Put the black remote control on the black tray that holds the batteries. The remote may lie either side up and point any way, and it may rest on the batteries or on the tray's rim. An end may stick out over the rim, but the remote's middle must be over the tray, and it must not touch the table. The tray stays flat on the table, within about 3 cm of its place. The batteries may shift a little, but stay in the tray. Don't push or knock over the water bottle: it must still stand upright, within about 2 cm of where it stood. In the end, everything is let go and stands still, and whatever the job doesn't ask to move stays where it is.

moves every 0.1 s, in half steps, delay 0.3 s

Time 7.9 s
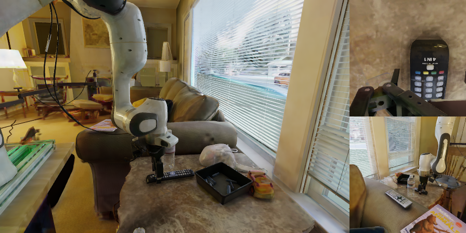C516 R483618415500600500471499596086e445454383

R499500499500498500460
R499500499500498500460
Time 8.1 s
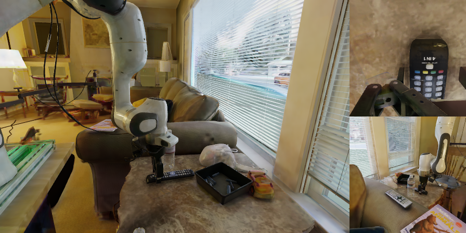C516 R484618415500600501471499596067e445454383

R500500500500498500460
R500500500500498500460
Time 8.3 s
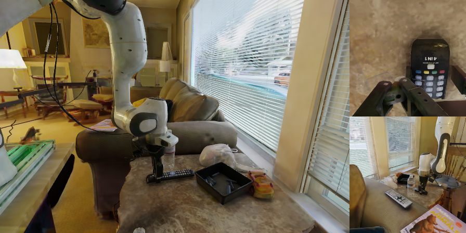C516 R484618415500600500471499596049e445454383

R500500500500500500460
hold
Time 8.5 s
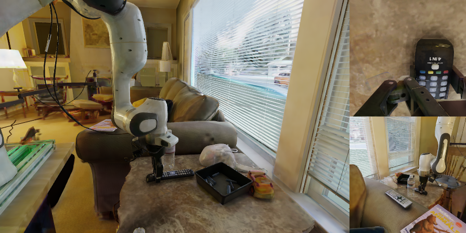C516 R484618415500600500471499596049e445454383

hold
hold
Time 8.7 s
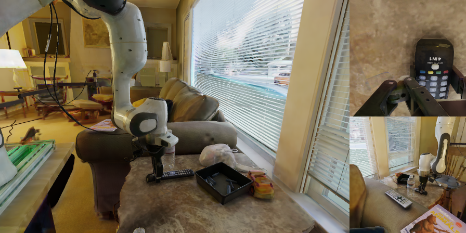C516 R484618415500600500470500596049e445454383

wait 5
R495476497
R492452494
R485404489
R478358482
R487332474499494501490
R483362472498496504490
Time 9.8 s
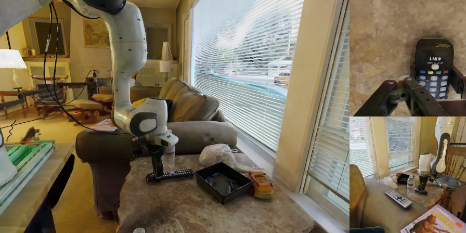C516 R484616415500600501470499595049e444451382

R494364466497492505490
R516408464498490507490
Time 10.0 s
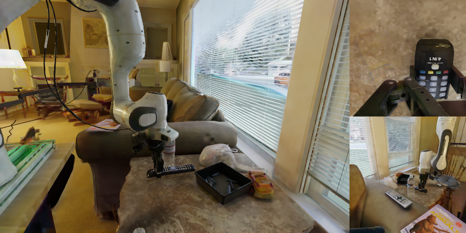C516 R484610415502600501470499595049e442447381

R542442463498488507490
R565468464500488506490
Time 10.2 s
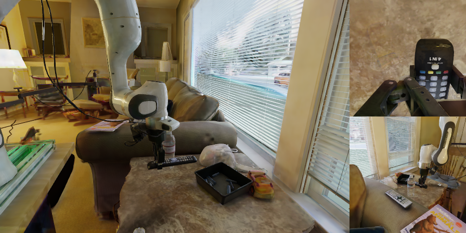C516 R486598414502600501468500595049e438438377

R557484474500492506490
R565494483500490506490
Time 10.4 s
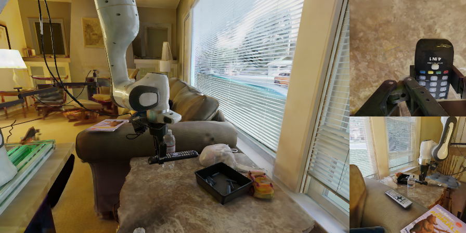C516 R489593412502600500465500594049e437435374

R572504487500488506490
R584508490500488506490
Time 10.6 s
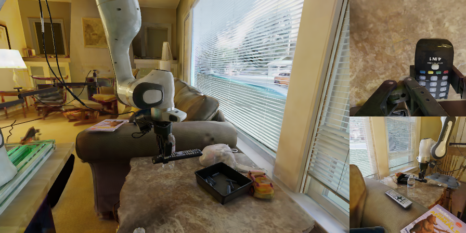C516 R493592409502600500463500593049e438434372

R570510492500490506490
R574512490500490506490
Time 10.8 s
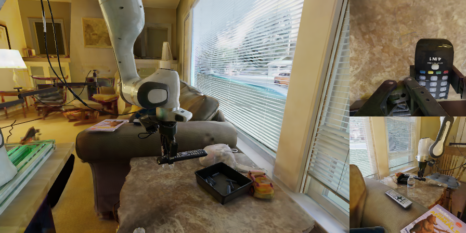C516 R497591407502600500461501592049e439435370

R579512489500488506490
R589512488500488506490
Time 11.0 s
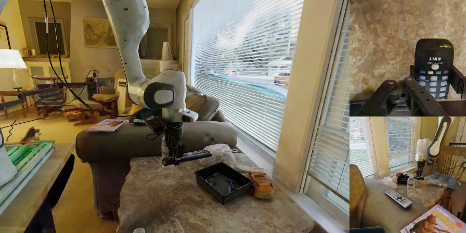C516 R505592406502600500457501591049e442438368

R576510492501490504490
R579512489501490504490
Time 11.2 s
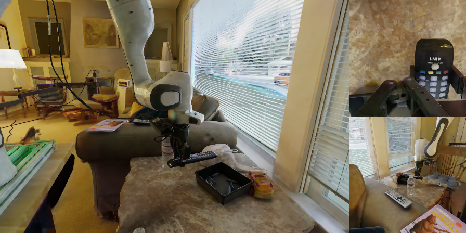C516 R510593405502600500455501589049e445440368

R577512491501488504490
R577512491500488506490
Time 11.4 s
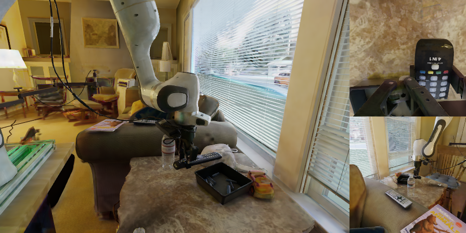C516 R515593404502600500453501588049e446442367

R571510490501490504490
R556508493501494504490
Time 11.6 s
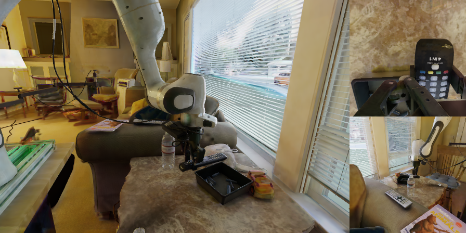C516 R521595402502600500450501587049e449446366

R546506494501496504490
R537504497501496504490
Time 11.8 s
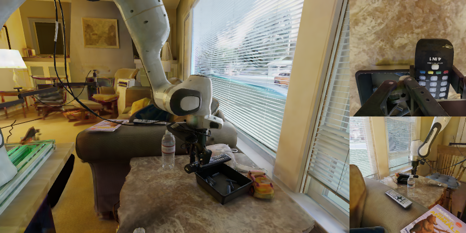C516 R527596401502600500448501585049e451449365

R534502496501498504490
R530500498
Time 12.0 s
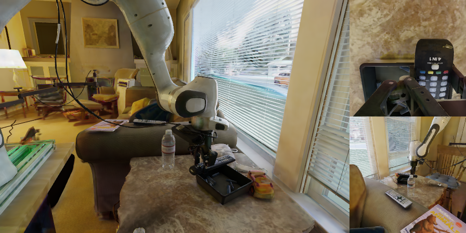C516 R530597400502600500447501585049e453451364

R527500497
R524500497501498504490
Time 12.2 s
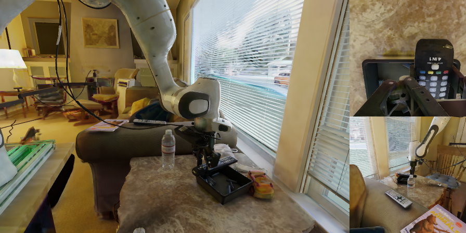C516 R532597400502600500446501584049e454453364

R523500496502498506490
R523498496502498506490
